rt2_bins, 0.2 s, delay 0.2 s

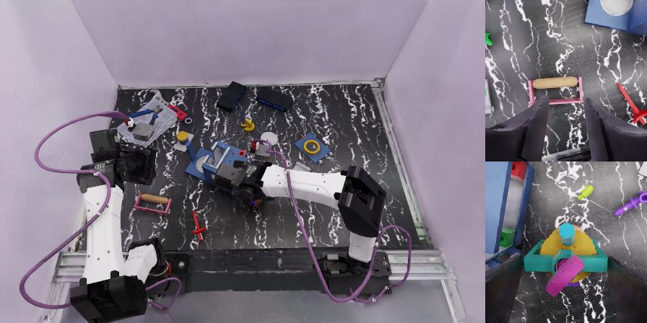R 224 2 101, 62 -14 -77, -23 -97 -1, 85. L 229 315 204, 62 -17 -77, -27 -96 0, 35. Camera -178 29 962, 50 1 -87, -1 -100 -1

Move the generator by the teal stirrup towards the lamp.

0 128 128 128 128 128 128 1 128 128 128 128 128 128 152
